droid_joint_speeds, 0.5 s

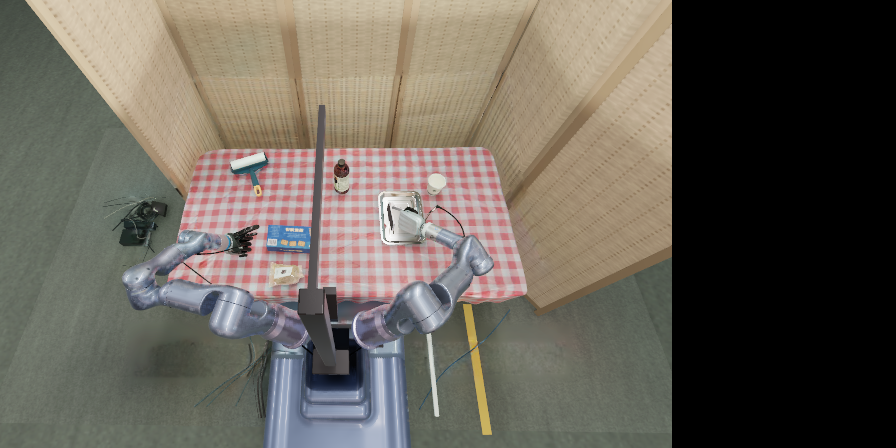R joints 39 -88 0 -36 -124 62 -28, 474 -310 58, 42 -27 -86, 31 94 -14, 3, tips -14 101 105, -32 111 136, -36 76 94, -43 81 71, -59 82 62. L joints -17 -66 -53 -89 -93 36 65, 381 298 127, 69 -72 -9, 18 29 -94, 96, tips 10 72 136, 21 154 138, 28 70 89, 39 77 69, 54 78 61. Camera -191 -40 1309, 45 3 -89, 2 -100 -2

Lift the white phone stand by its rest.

[0.04, 0.37, 0.04, -0.51, 0.05, -0.13, -0.10, 1.00, 0.000, 0.000, 0.000, 0.000, 0.000, 0.000, 0.000, 0.000, 0.000, 0.000, 0.000, 0.000, 0.000, 0.000, 0.000, 0.00, 0.00, 0.00, 0.00, 0.00, 0.00, 0.00, 0.01, 0.000, 0.000, 0.000, 0.000, 0.000, 0.000, 0.000, 0.000, 0.000, 0.000, 0.000, 0.000, 0.000, 0.000, 0.000]
